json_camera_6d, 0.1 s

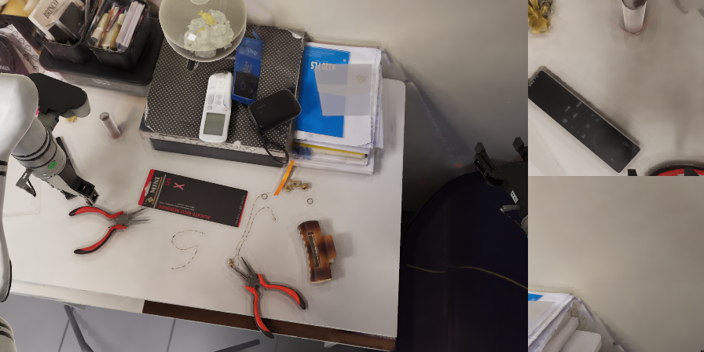R 396 -46 841, -14 -77 62, 99 -13 6, 62. L -329 32 888, -3 38 93, 93 36 -11, 46. Camera 889, 0 -37 -93
{"right": {"position": [0.396, -0.046, 0.841], "rotation": [-0.037, -0.620, -0.783, 0.989, -0.134, 0.060], "gripper": 0.062}, "left": {"position": [-0.329, 0.032, 0.888], "rotation": [0.373, -0.854, 0.362, 0.927, 0.358, -0.112], "gripper": 0.046}}

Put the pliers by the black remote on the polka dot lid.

{"right": {"position": [0.396, -0.046, 0.841], "rotation": [-0.037, -0.620, -0.783, 0.989, -0.134, 0.060], "gripper": 0.062}, "left": {"position": [-0.322, 0.044, 0.884], "rotation": [0.674, -0.686, 0.273, 0.738, 0.638, -0.220], "gripper": 0.046}}
